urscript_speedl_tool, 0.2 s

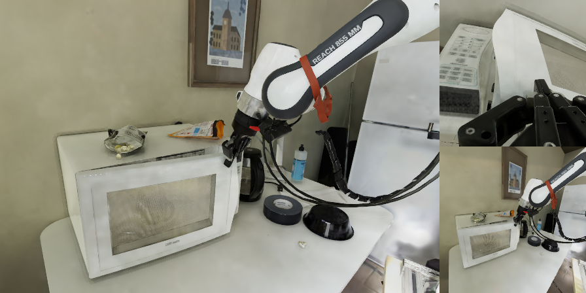R 38 245 642, -31 93 20, -58 -1 -82, 0. Camera 534, 1 29 96, 100 -5 0

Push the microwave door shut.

speedl(in_tool([-0.068, -0.038, 0.026, 0.00, -0.01, 0.03]), a=5)
rq_move(255)
